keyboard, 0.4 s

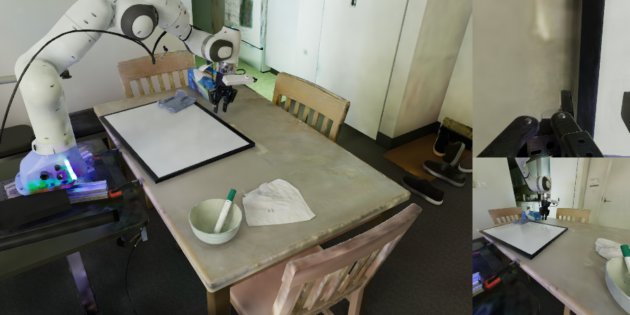R -70 760 1531, -15 98 -10, -81 -18 -56, 43. Camera 822, 0 55 84, 100 0 0

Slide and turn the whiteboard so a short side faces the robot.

-
